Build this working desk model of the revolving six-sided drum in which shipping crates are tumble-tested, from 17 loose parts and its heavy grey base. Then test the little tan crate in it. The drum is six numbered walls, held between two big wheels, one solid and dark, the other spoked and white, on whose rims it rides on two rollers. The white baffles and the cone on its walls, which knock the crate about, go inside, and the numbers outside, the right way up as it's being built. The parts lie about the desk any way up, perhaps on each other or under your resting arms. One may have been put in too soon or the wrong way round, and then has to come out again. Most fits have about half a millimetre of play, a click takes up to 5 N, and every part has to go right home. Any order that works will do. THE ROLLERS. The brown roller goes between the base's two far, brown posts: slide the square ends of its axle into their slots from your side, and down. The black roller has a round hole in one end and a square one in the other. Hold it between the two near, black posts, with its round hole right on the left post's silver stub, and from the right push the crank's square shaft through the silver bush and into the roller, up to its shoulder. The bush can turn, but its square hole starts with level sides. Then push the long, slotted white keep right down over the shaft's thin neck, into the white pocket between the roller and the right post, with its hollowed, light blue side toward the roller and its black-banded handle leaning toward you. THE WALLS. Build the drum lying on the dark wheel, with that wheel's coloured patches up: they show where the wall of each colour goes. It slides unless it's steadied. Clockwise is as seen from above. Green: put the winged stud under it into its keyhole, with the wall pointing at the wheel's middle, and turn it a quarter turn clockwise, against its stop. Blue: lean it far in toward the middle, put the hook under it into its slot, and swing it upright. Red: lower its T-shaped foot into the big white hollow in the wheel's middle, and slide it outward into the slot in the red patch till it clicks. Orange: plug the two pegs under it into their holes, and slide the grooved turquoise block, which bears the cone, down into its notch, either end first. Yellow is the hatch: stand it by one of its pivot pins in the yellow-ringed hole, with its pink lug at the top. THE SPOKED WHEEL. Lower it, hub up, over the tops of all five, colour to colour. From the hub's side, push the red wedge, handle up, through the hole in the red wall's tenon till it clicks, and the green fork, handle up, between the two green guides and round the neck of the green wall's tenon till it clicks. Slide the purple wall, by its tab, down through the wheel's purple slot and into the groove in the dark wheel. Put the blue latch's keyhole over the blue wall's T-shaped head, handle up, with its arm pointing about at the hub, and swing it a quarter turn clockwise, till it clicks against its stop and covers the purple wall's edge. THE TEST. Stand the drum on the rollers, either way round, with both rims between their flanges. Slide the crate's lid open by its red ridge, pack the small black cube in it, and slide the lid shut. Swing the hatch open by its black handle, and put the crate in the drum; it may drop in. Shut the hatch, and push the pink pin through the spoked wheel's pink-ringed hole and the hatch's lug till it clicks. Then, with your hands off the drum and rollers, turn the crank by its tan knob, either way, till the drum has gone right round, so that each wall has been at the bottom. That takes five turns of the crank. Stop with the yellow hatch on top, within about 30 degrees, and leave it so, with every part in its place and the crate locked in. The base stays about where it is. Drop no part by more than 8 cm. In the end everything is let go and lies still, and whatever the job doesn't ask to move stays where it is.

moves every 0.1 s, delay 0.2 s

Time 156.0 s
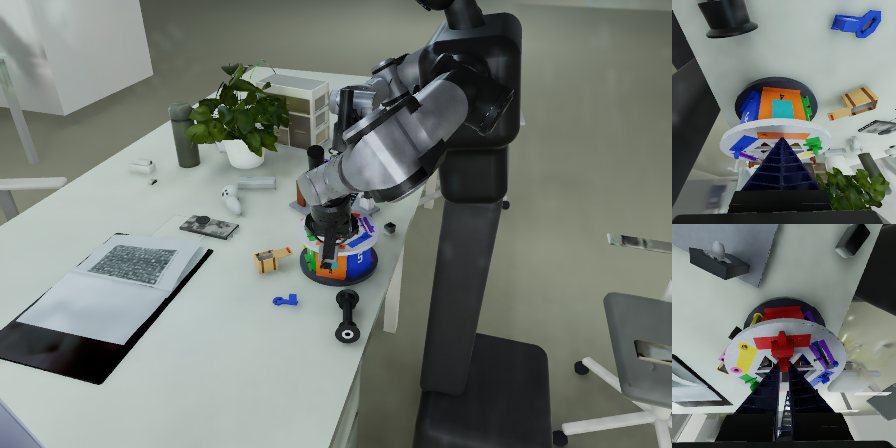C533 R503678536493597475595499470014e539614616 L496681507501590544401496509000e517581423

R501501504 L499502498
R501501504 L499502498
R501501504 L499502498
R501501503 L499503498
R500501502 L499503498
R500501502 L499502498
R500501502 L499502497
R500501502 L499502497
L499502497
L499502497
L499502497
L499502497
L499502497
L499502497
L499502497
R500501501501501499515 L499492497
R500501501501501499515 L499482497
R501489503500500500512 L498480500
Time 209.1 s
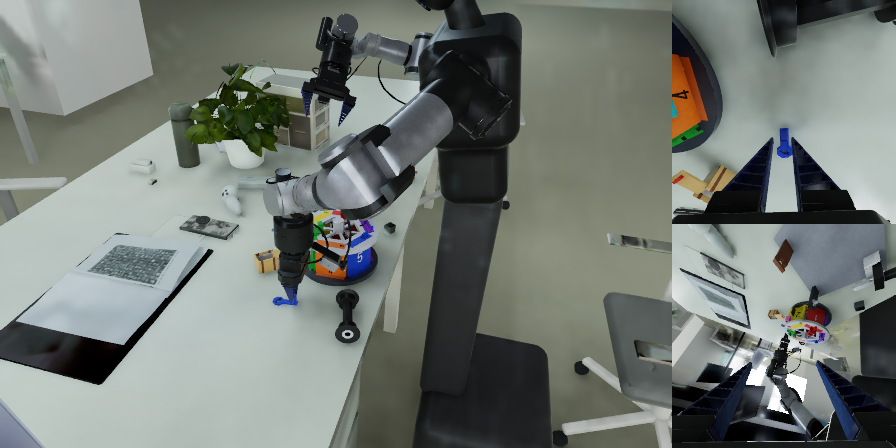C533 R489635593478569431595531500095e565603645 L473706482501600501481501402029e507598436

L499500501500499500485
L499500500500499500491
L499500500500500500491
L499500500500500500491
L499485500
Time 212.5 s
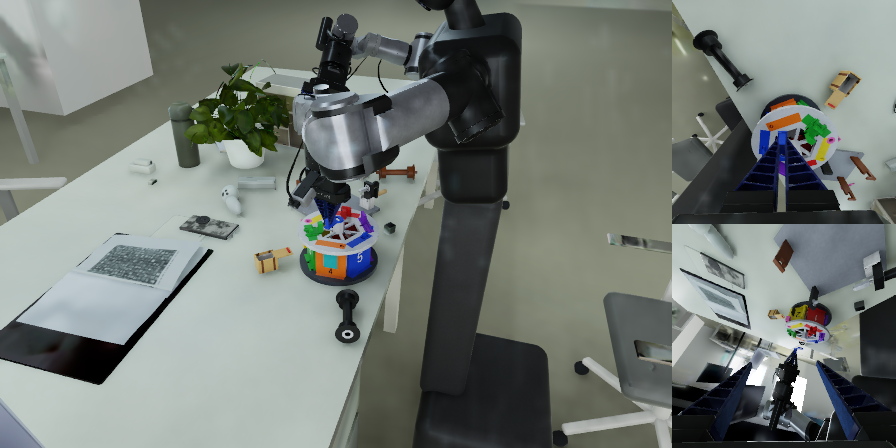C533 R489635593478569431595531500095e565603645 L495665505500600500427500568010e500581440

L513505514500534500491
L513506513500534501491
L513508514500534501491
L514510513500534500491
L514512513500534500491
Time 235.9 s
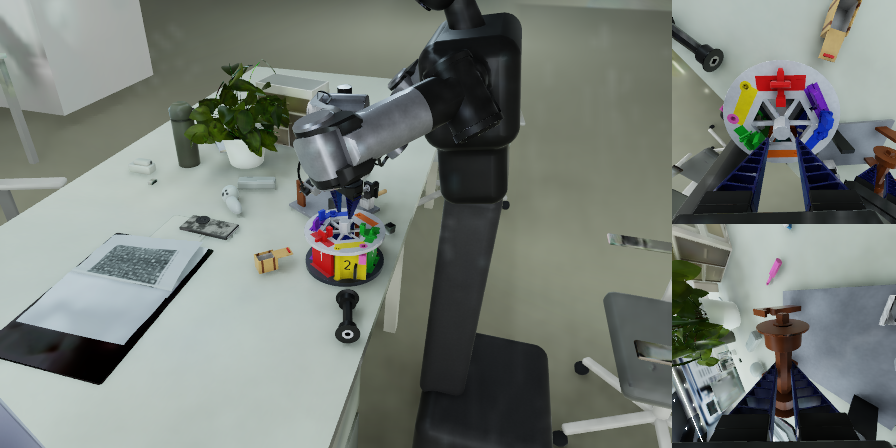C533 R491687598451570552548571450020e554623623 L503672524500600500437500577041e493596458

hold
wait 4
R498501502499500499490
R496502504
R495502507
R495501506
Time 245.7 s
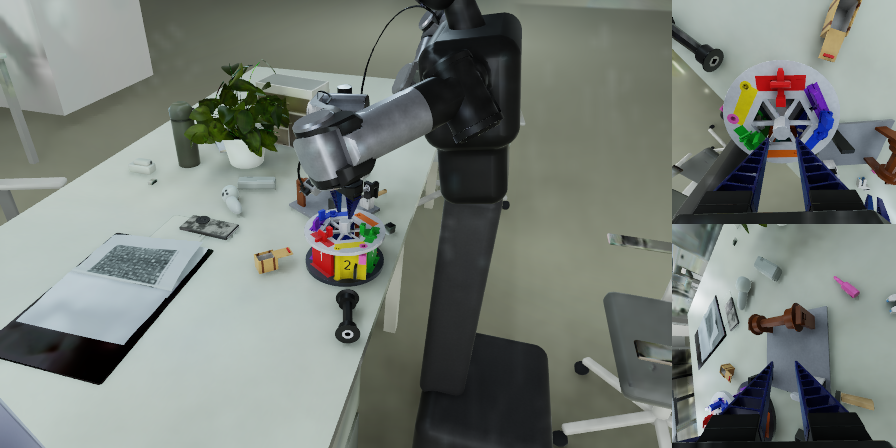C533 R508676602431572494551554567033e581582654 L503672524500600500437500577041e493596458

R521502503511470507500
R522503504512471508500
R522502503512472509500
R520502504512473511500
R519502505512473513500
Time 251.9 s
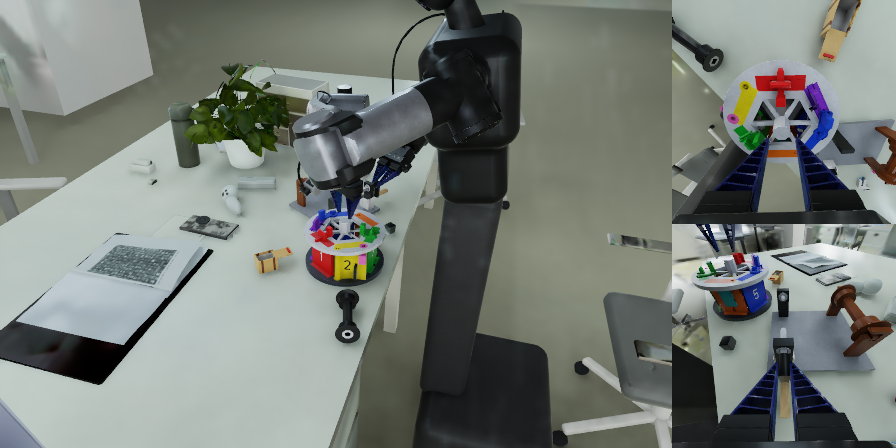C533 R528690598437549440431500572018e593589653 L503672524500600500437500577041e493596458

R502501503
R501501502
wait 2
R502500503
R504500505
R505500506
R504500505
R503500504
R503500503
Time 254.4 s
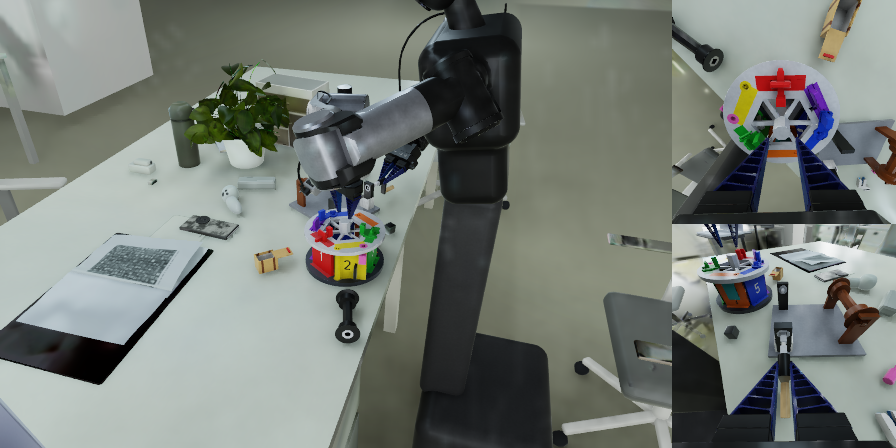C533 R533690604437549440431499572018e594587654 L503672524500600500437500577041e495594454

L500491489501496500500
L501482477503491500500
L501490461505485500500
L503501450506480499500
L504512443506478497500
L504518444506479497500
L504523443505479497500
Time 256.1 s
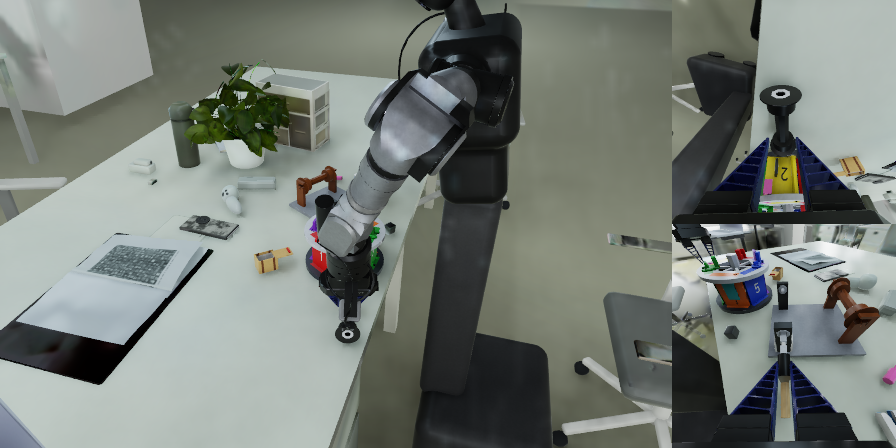C533 R533690604437549440431499572018e594587654 L505695462501597526400500502041e526569418

hold
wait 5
L501511502
L501522504499500500500
L501525505
L499520505
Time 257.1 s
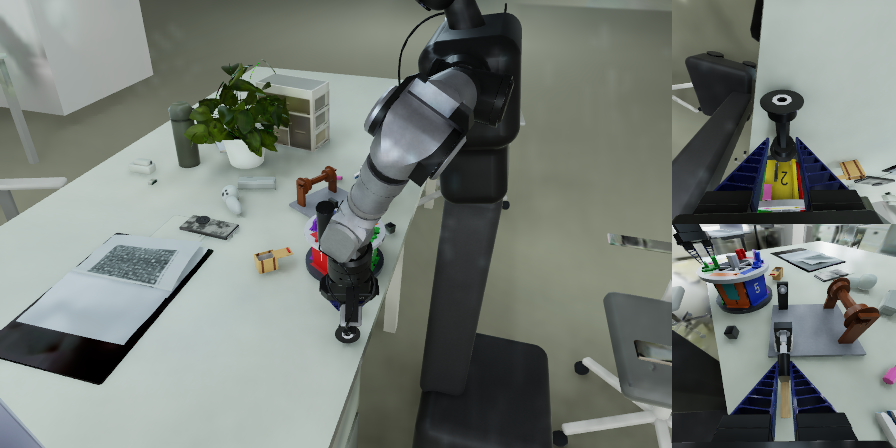C533 R533690604437550440431499572018e594587654 L506699463501597525400500501041e526572418

L499512503
L499504501500500500467
L499500499499501500467
L499500500499501500480
L499500501500500500487
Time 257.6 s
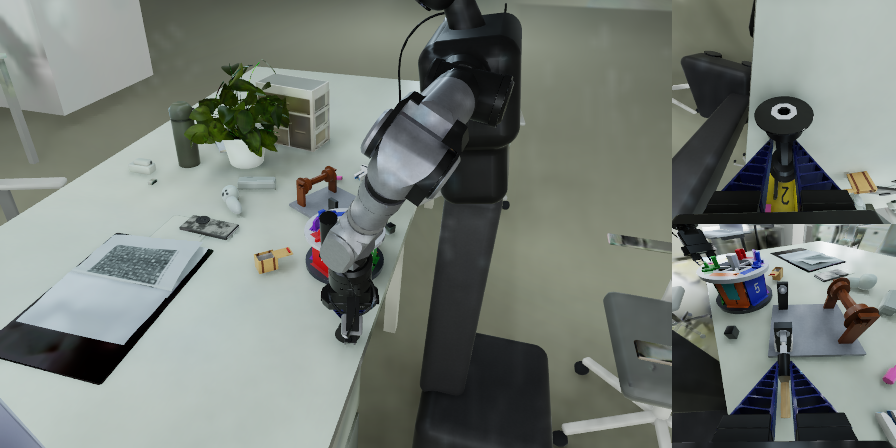C533 R533690604437550440431499572018e594587654 L506704464501597525400500501022e525579418

L499500501500500500487
L499500500500500500487
L500485500
L500470500
L499478502
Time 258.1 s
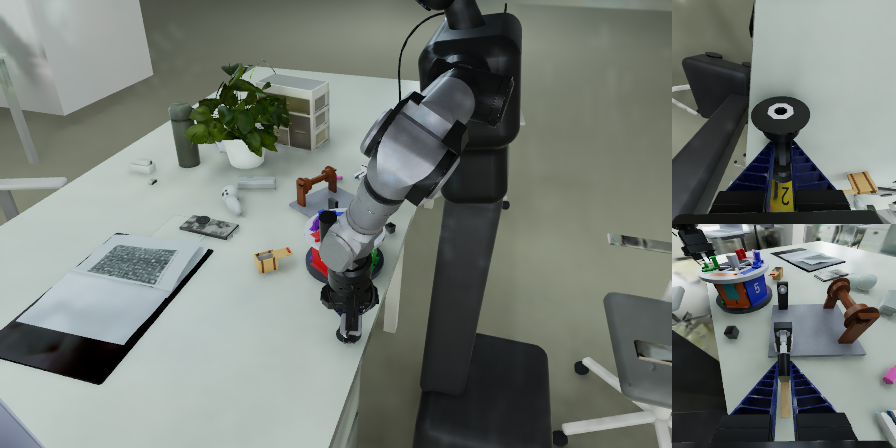C533 R533690604437550440431499572018e594587654 L506701463501597524400501501022e525576418

L499493503
hold
hold
hold
L499485507500501500490
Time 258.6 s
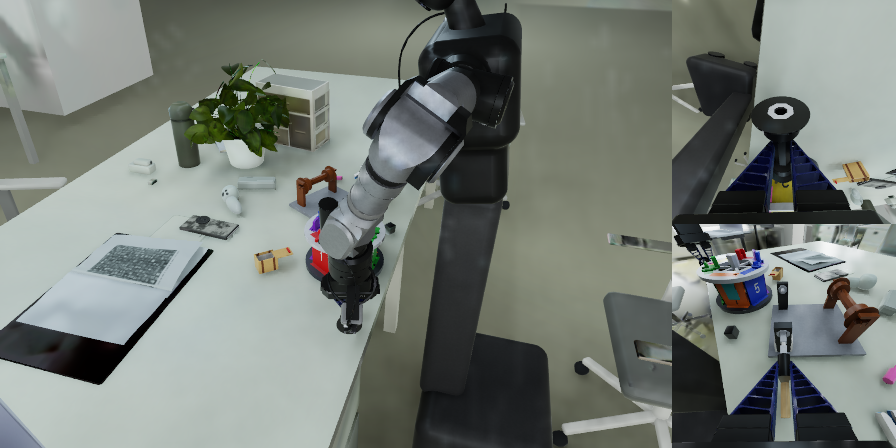C533 R533690604437550440431499572018e594587654 L506697464501597524400501501022e526569418

L500471512500502500490
L500454520500504501490
L502445524500505500490
L501447535501507501490
L501453541500508501490
L503465552500511501490
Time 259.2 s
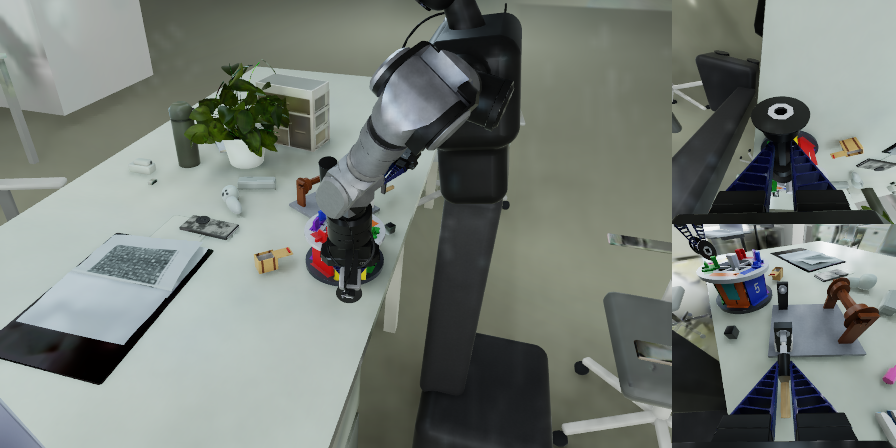C533 R533690604437550440431499572018e594587654 L506676473503597523400501507022e525560420

L502474558500512501490
L503480563501513501490
L501482563501513501490
L502488564501512501490
L501492564501512501490
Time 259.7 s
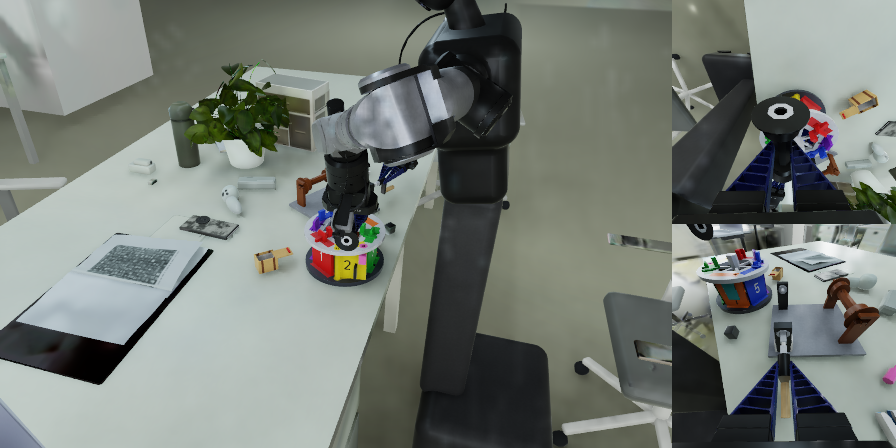C533 R533690604437550440431499572018e594587654 L508663502508597521404502527022e515570426

L502496564501513500490
L502499563501512500490
L502501563500511500490
L502501562500512500490
L501506561500511500490
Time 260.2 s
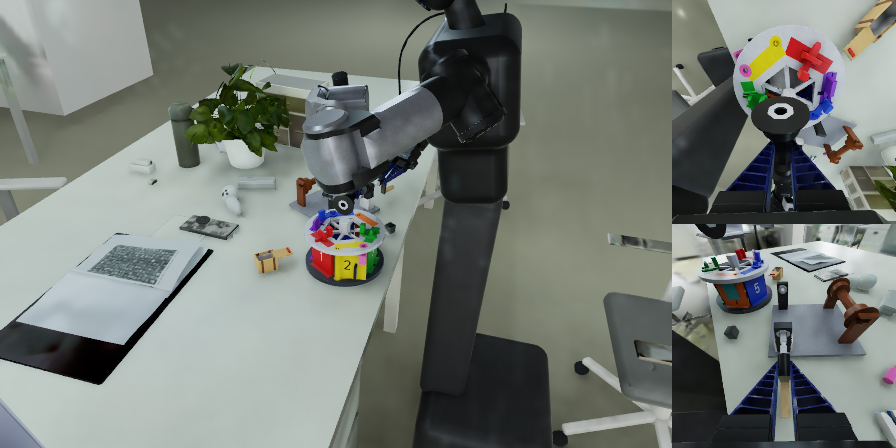C533 R533690604437550440431499572018e594587654 L510661534512597520412501547022e496592452

L501511560500511500490
L502518558500511500490
L501522557500510500490
L501526556500509500490
L501528555500509500490
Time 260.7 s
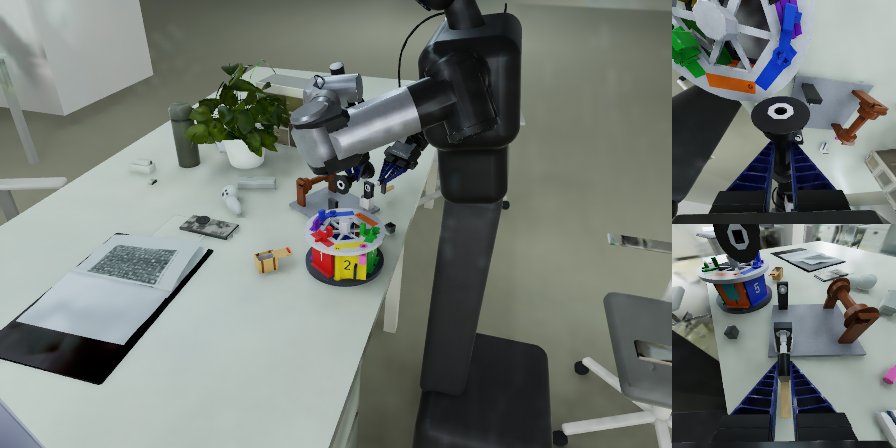C533 R533690604437550440431499572018e594587654 L511667565517597518424501565022e491600484

L500522538500506500490
L498514521500502500490
L497507508
L500502503
hold
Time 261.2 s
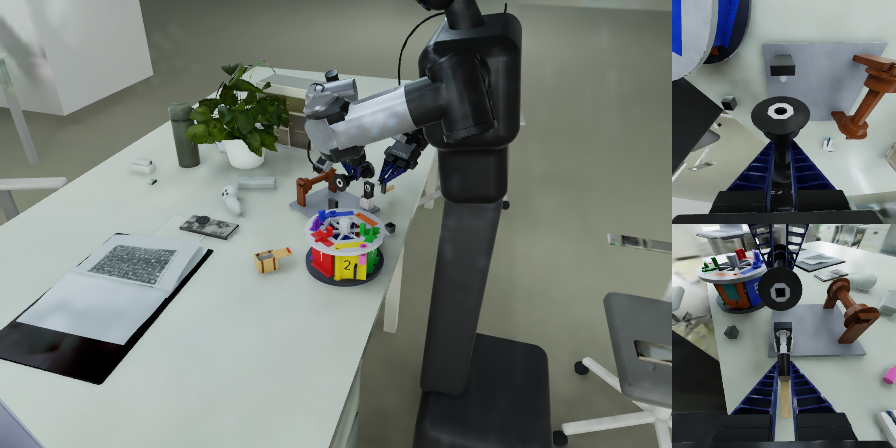C533 R533690604437550440431499572018e594587654 L512676582519597517431500572022e496603503

hold
hold
L499507499500501500508
L498514498
L499523498
L500526499
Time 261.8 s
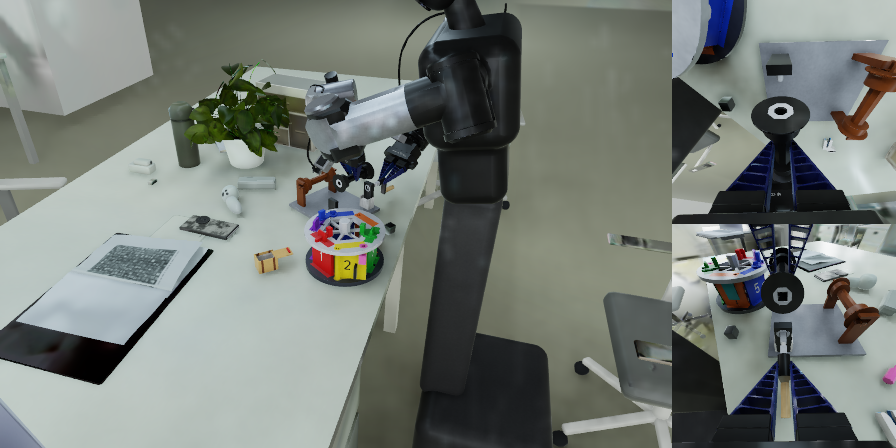C533 R533690604437550440431499572018e594587654 L511679582518597517432500573022e497604504

L501517498
L501514498
L500516500
L501518499
L500511499
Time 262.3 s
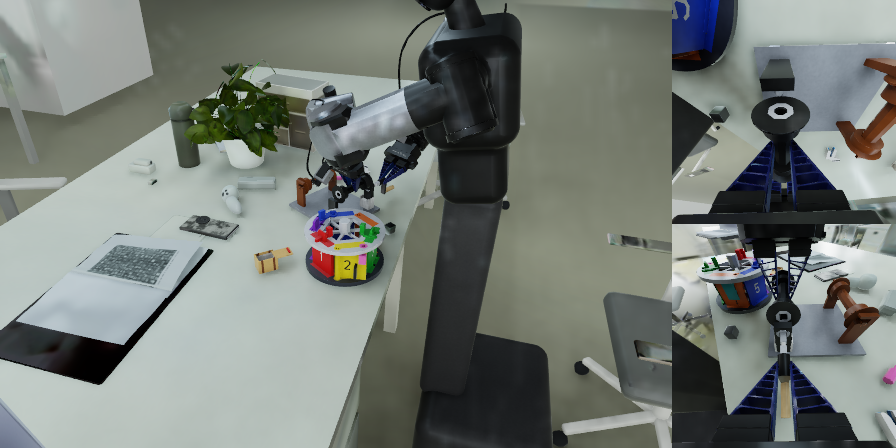C533 R533690604437550440431499572018e594587654 L511688582518597517432500573022e499607504

L501507499e499497502
L500506499e498496502
L496504497
L495502495
L495501495
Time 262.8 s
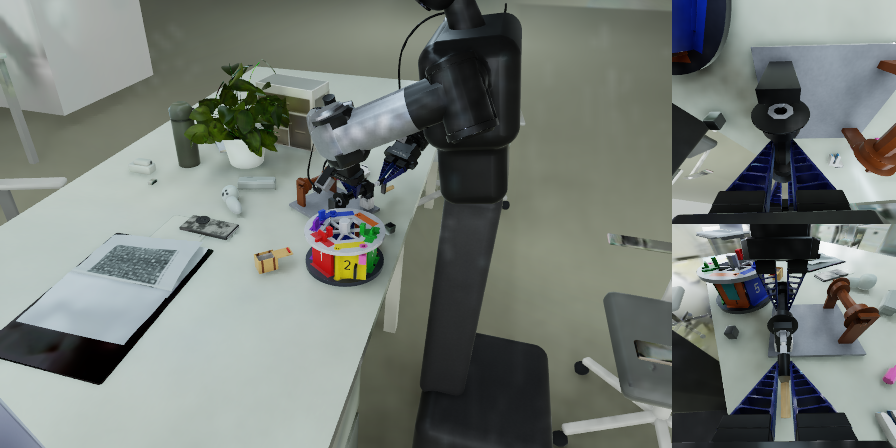C533 R533690604437550440431499572018e594587654 L511692582519597517432500573022e499608505

L496501496
L496501496
L495501495
L496500496
hold
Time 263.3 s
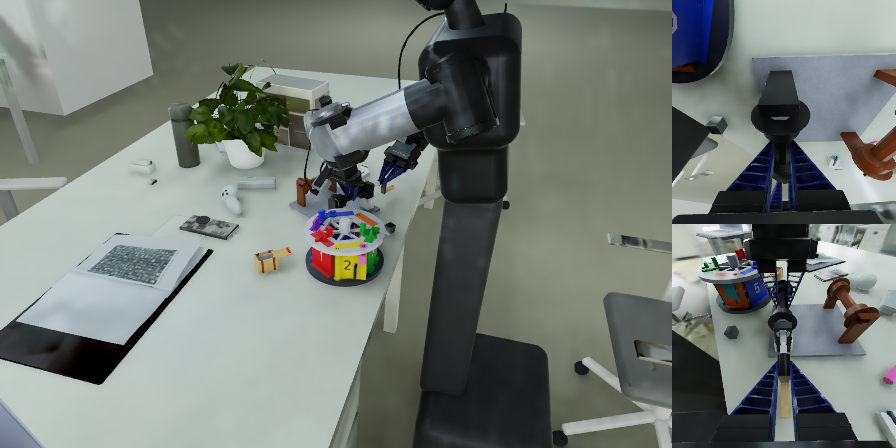C533 R533690604437550440431499572018e594587654 L509692580518597517432500573022e499608503

hold
hold
R498500498501500499490
R496500496
R495499496501501498490
R497499497
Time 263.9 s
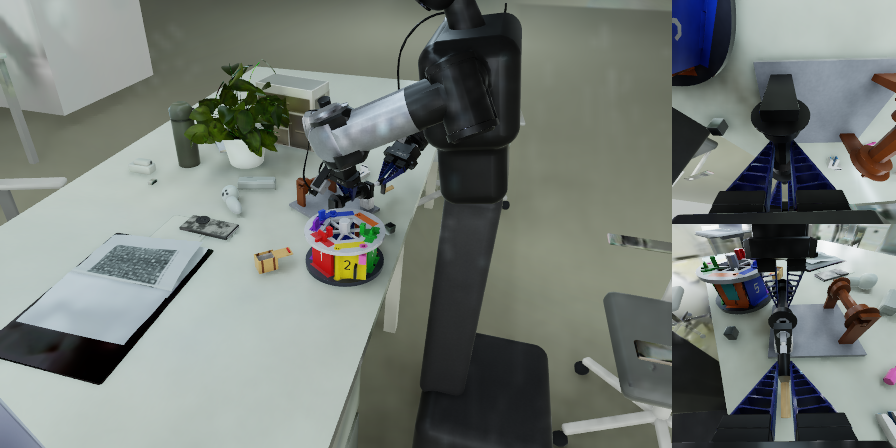C533 R532690603437550441431500572018e594587654 L508692579519597517432500573022e498608503

R497499498
R496500498
R496500497500500499490
R496499497
R496499497
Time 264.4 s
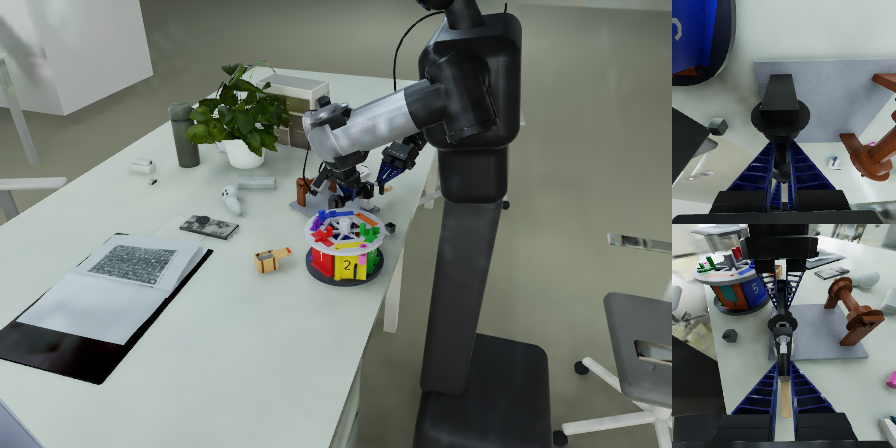C533 R531690601438552441432501573018e594586654 L509692579519597517432500573022e498608503

R496500498
R496500498
R496500497
R496499497
R497499498
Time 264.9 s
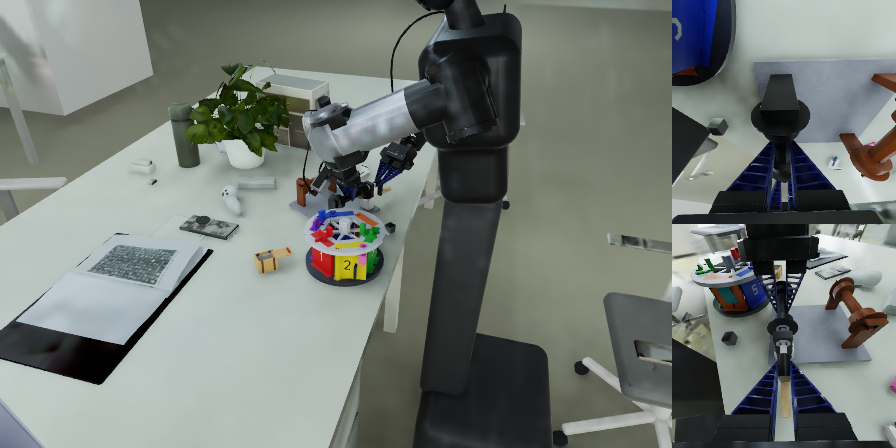C533 R530689600438552441432501573018e593587654 L509692579519597517432500573022e498608502

R497499498
R496499497
R495499497
R495499497
R496499497
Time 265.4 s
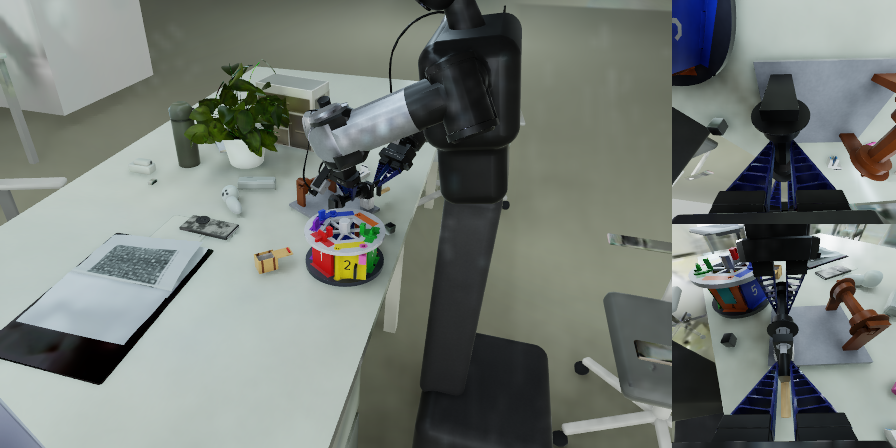C533 R529689599438553442432501573018e593587654 L508692579519597517431500573022e498608502

R496499498
R498499499
R498499499
R498499499
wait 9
R497499499
R496499498
R495499497
R495499496
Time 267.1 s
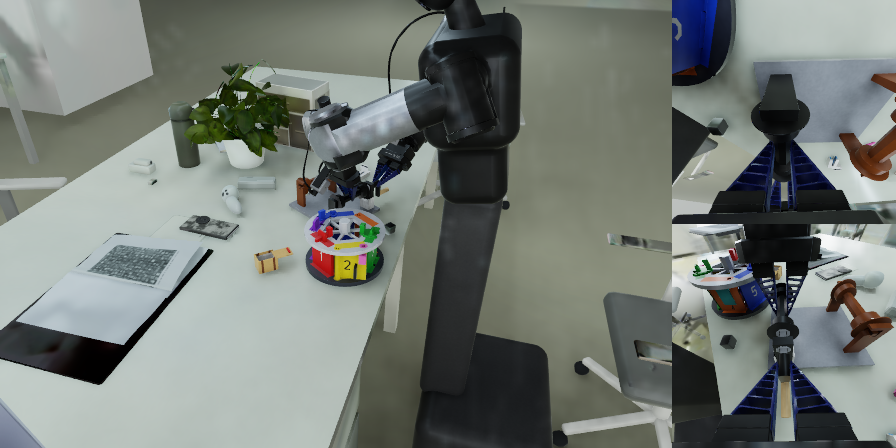C533 R528689598438553442432502573018e593587654 L508692579519597517431500573022e498608502

R495499497
R496499497
R496499497
R495499497
R496499498
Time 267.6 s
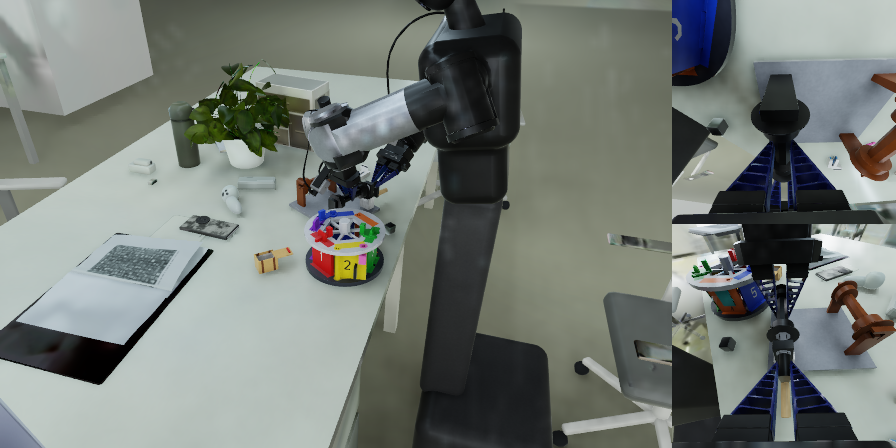C533 R527689597438553442432501573018e592588654 L508692579519597517431500573022e498608502

R497499498
R497499498
R497499498
R497499498
R497499498
R497499498
R497499498
R497499498
R497499498
R497499498
R497499498
R497499498
R497499498501500500514 L500500500500500499514
R497499498501500500514 L500500500500500499514
R498499499500500501510 L501499502500500499509
R504502498 L502499503
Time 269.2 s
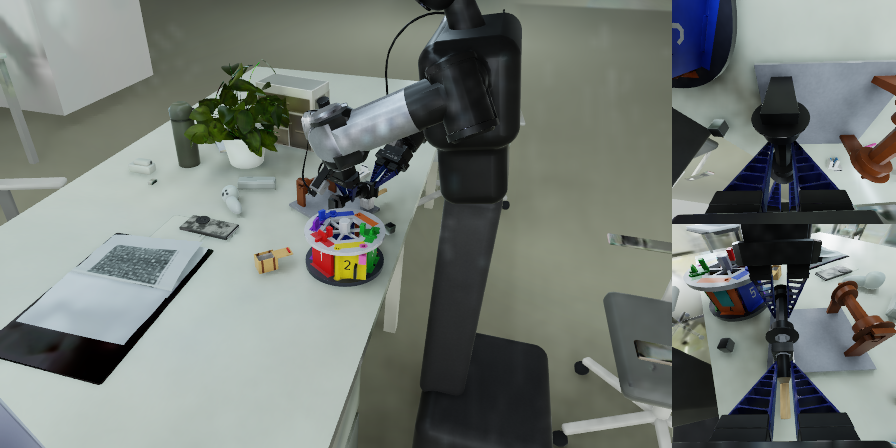C533 R524689597438553442432500574030e592588654 L508693579519597516431501573034e498608503

R504502498 L501499502
R503502498 L500499502
R502502499
R506498503 L498493500
R509494507 L498487498
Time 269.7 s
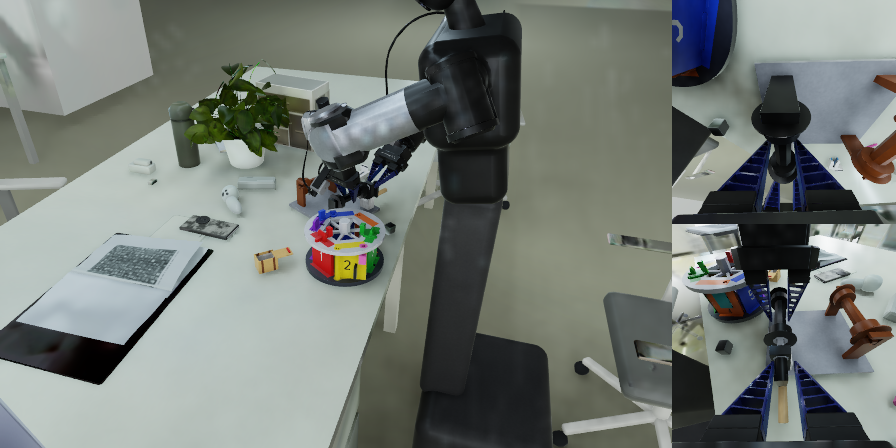C533 R525689597438553442432500574030e593587654 L508692579519597516432501573035e498607502

R513490512 L496480497
R516487514 L496477496
R512490511 L496482498
R507494507 L498489498
R503497502 L500495499
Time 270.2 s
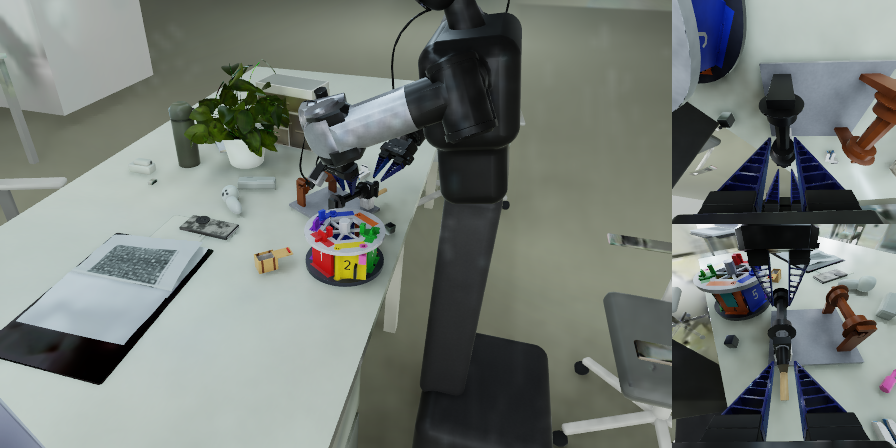C533 R531685602438553442432500574030e595582654 L507684578519597517432501573035e496604501

R501499502
hold
hold
Re513504498
Re527509494
R498500502e533513491
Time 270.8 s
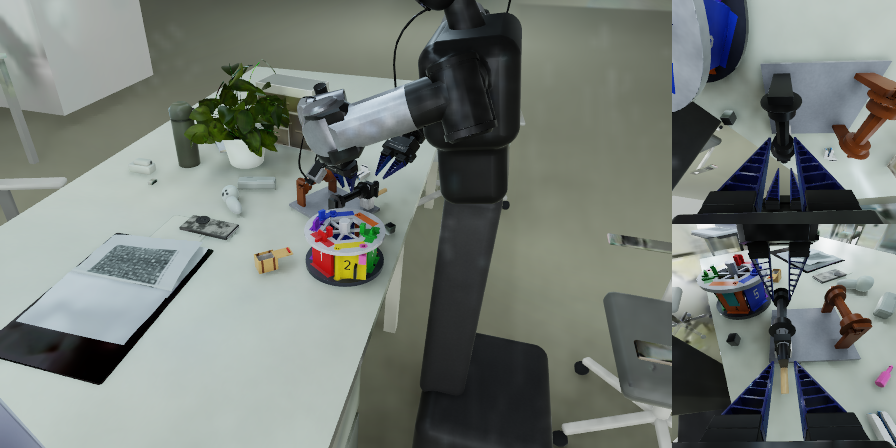C533 R532684602438553442432501573030e597582654 L506683578519597517432501573035e495603500

R500501503e534515489
R502504505e530513489
R504506508502502497500
R505507509501503497500
R504505508501503498500e514505495
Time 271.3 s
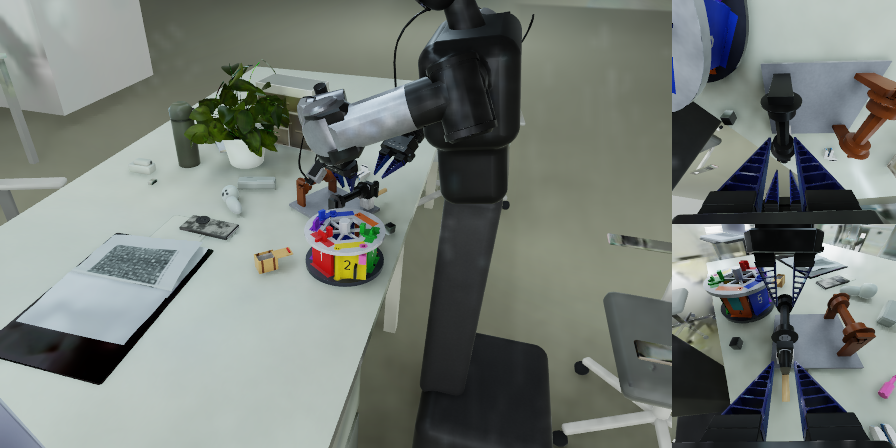C533 R531683601439551440430500572030e607586651 L506683578520597517432501573035e495603500

R502503505
R500501506
R498499503
R499500502
hold
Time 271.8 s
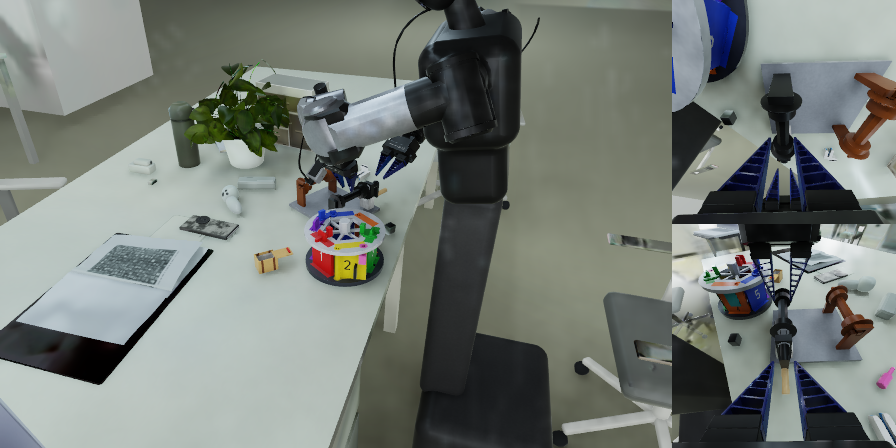C533 R532684602438553441432501573030e609587650 L506683578520597517432501573035e495603500

hold
hold
hold
hold
hold
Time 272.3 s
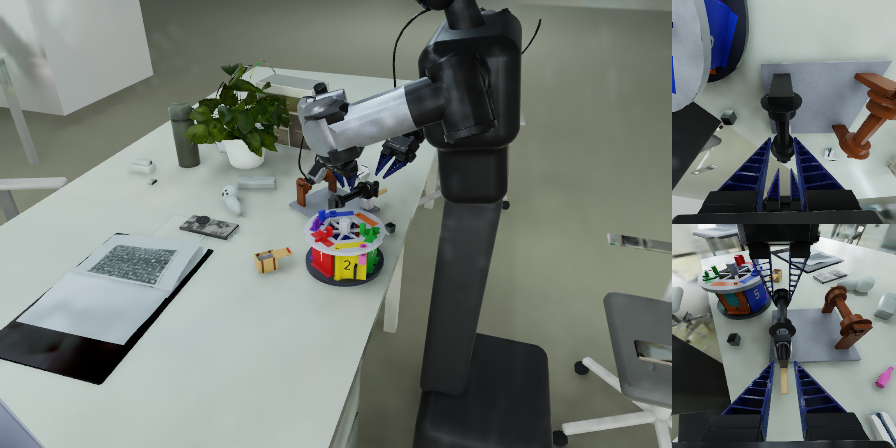C533 R531684602438553442432501573030e610585650 L506683578520597517432501573035e495603500

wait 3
R500487500
R500473500
R489462503500500500515
R478459505500500500515
R465461509500499501509e474468508
R458466511e472477506
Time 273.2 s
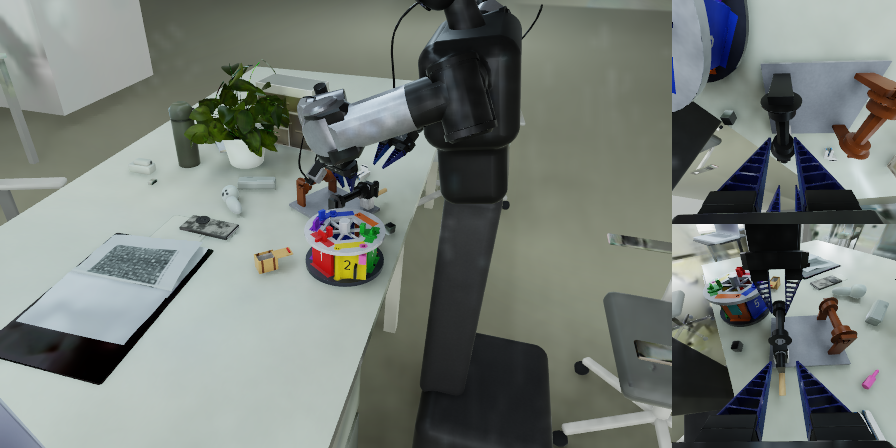C533 R527671604438553442433501574044e608576652 L506683578520597517432501573035e495603500

R469478509
R482487506
R494496503
R498499502
hold
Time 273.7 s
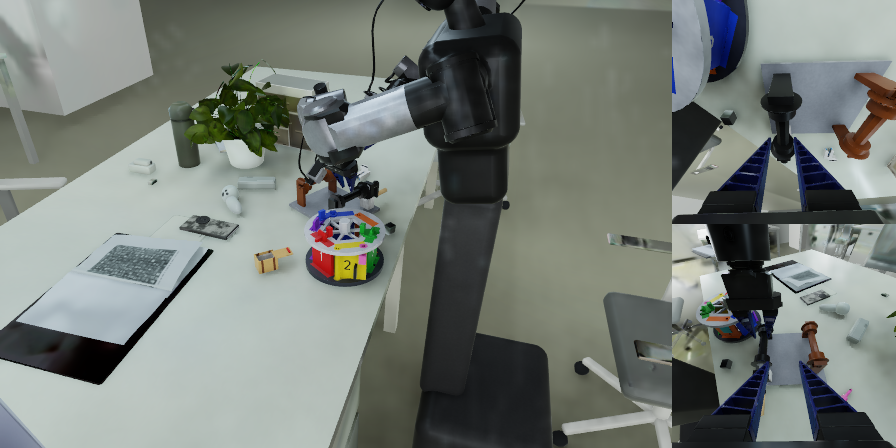C533 R514660607438552442432501573045e600569654 L506683578520597517432501573035e495603500

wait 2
R500499500e500499500
R498498500e500499500
R496495500499501501500e499500500
R492492499498501502500e499501500
R491491498497501503500e499502500
R488488499496502504500e499502500
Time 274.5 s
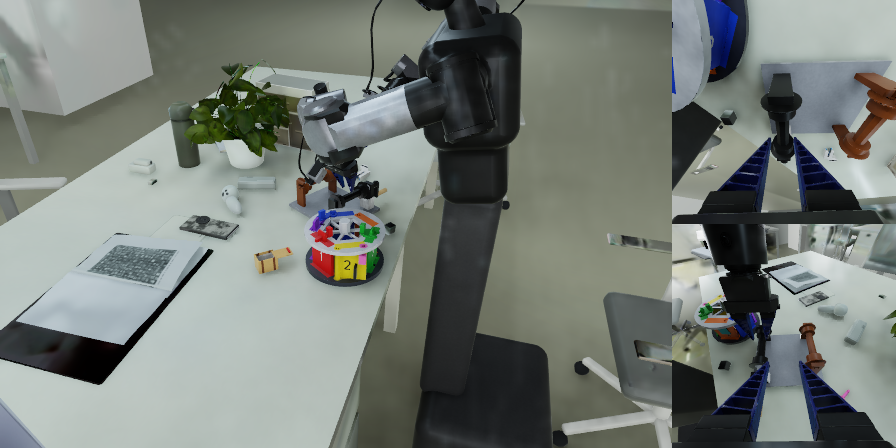C533 R513659607437551442433501574045e600569654 L506683578520597517432501573035e495603500

R487486499495503504500e500503500
R485484499495502505500e500503500
R482481500495503506500e499503500
R480478502495504507500e499503500
R479475502494504507500e499504500
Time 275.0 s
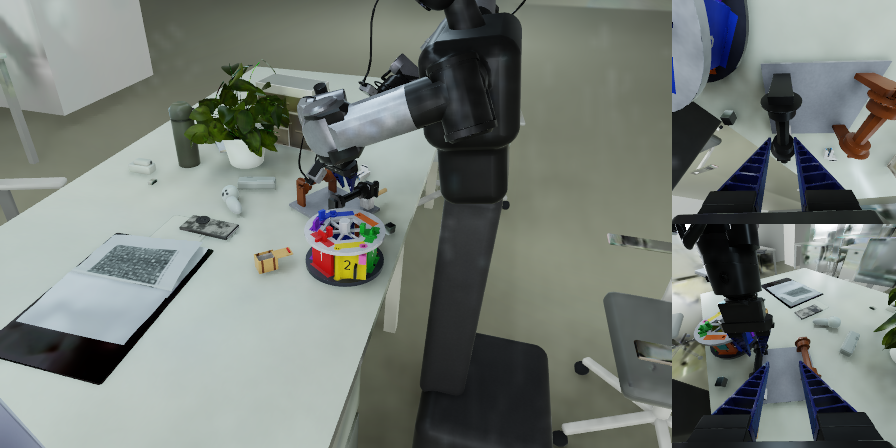C533 R506652607431541441436502577045e599570654 L506683578520597517432501573035e495603500

R477473504493505508500e499505500
R475471506493505509500e498505501
R475468508493506510500e498505501
R474465511493507511500e498505500
R474463514492508511500e498505500
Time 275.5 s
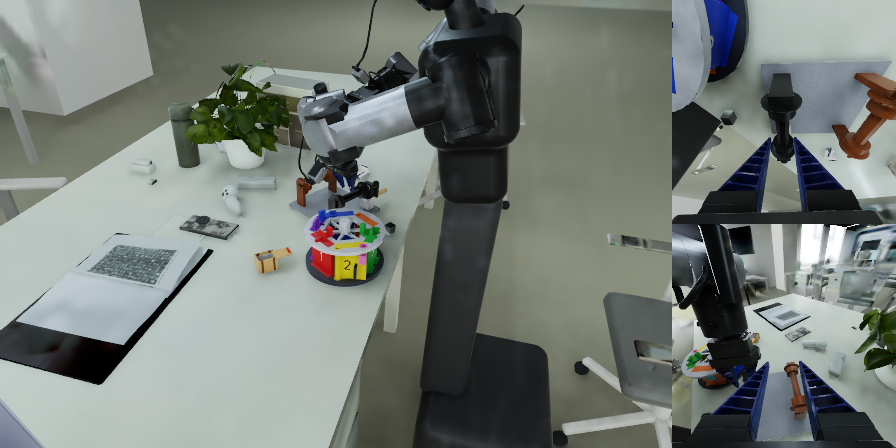C533 R494637610421523444443502582045e599572654 L506683578520597517432501573035e495603500

R473460518492508512500e498506500
R473457522493509513500e498506500
R474456526493511514500e498506500
R477455530492512514500e498506500
R479455534492513514500e498506500
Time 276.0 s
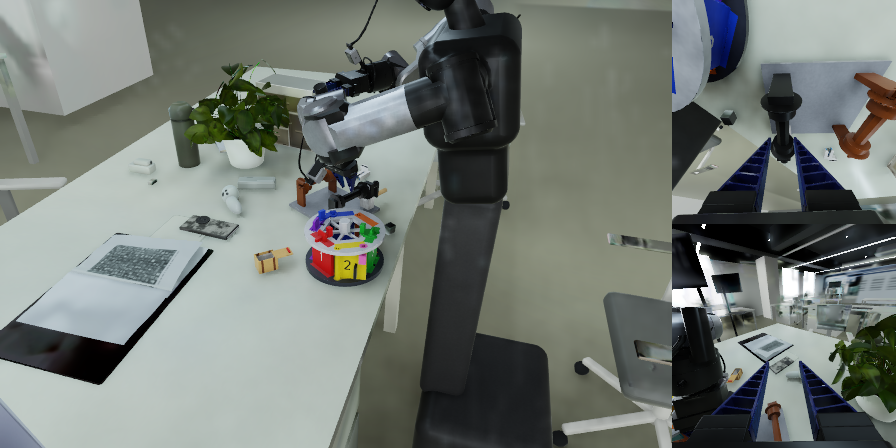C533 R481617620410497457457503590045e598574654 L506683578520597517432501573035e495603500

R481454540492514514500e497505500
R484455544492515513500e497506500
R487457549493517513500e498506500
R491459552492518513500e497507500
R496463556492519512500e497507500
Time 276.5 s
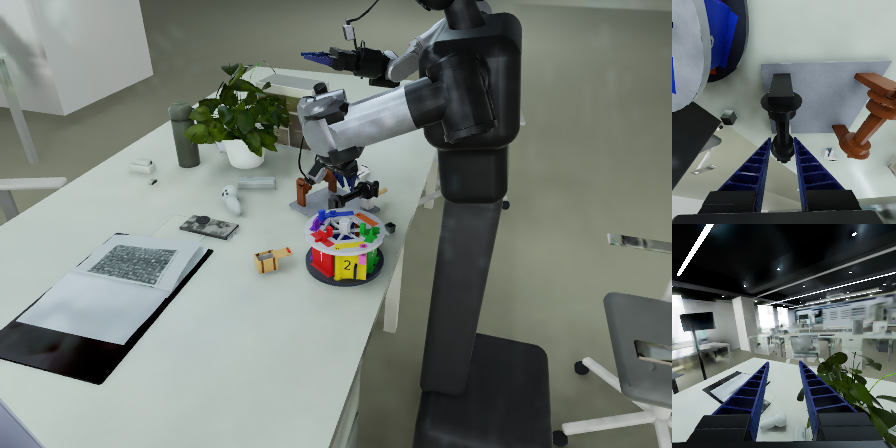C533 R471594641406470484481509598045e597577654 L506683578520597517432501573035e495603500

R500466559492520511500e497506500
R505471562491521510500e496507500
R509476564491521509500e496507500
R514482565490522508500e496507500
R518489565490523506500e496507500
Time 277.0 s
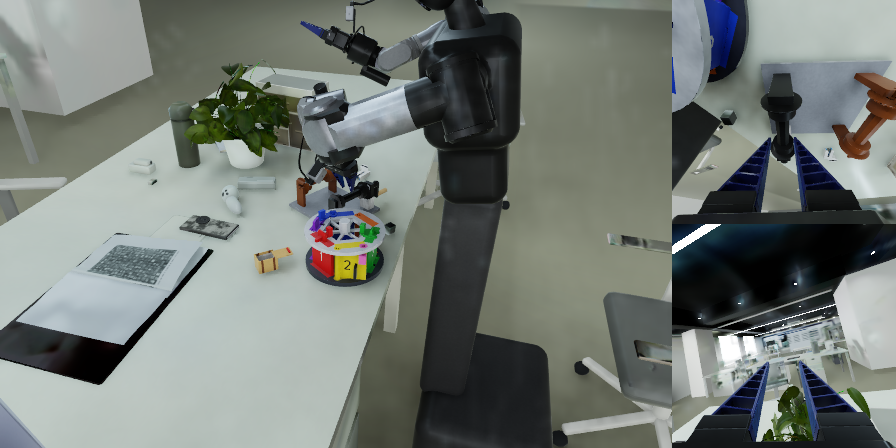C533 R472579673415454525515523596045e595580654 L506683578520597517432501573035e495603500

R521496562489523504500e496507500
R525503561488523503500e496507500
R528510557487523502500e496506500
R531517553486523499500e496506500
R532524548485521498500e497506499
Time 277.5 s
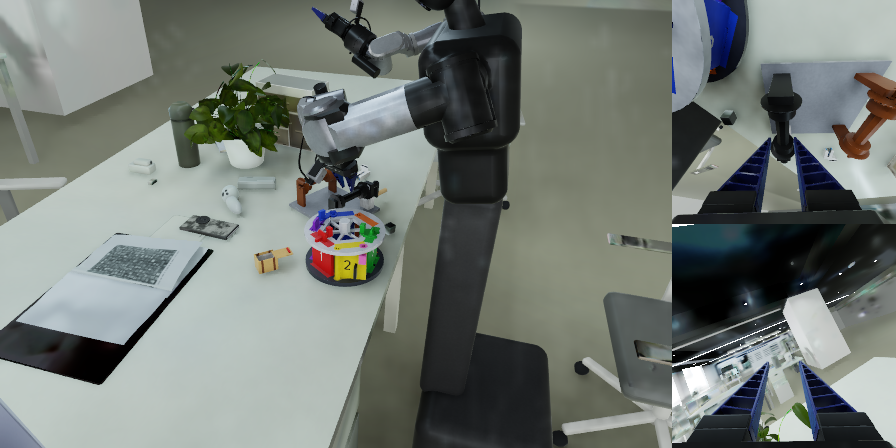C533 R484580706437459567551543574045e593584654 L506683578520597517432501573035e495603500

R533530542484520497500e496506499
R533537536483519495500e496507499
R531540528482518494500e496506499
R531544521480516493500e496506499
R529546513480514492500e497506499
